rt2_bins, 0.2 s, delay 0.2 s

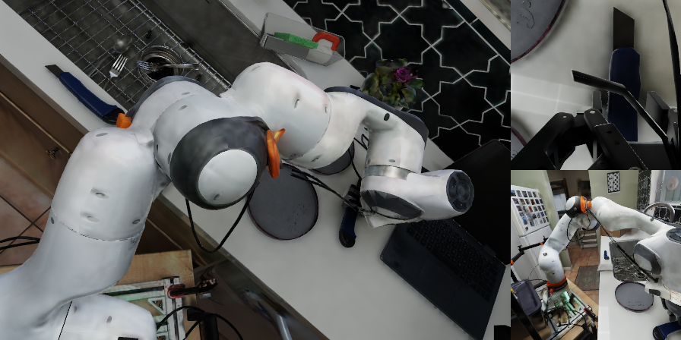R 639 189 15, 11 16 -98, 85 -53 0, 48. Camera 1 0 856, 40 29 -87, 92 -12 38

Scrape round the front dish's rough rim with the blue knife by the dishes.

0 129 128 128 128 128 128 116
